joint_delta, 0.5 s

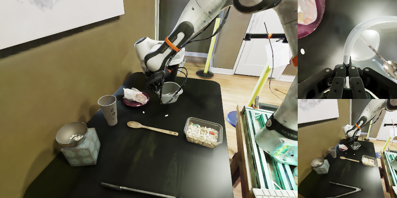R joints -16 37 5 -101 -19 126 49, 591 -165 120, -22 -16 -96, -73 -63 27, 4. Camera 341 560 637, 32 -74 -59, -93 -38 -3

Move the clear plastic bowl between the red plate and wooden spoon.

R557553507591508448563497
